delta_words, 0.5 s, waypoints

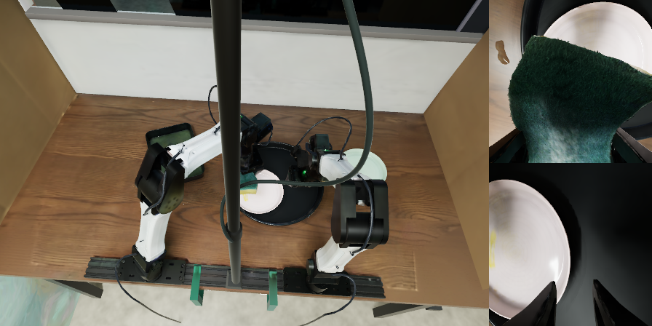R 183 847 495, -35 90 24, 93 31 20, 28. L 22 779 478, 9 100 0, 95 -9 30, 55. Camera 923, 2 83 56, 100 -2 0

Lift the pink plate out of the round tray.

R left 23 down 54 away 9 tipnear 1 tipleft 1 open 1 L right 26 down 37 away 11 ccw 1 tipleft 2 close 39
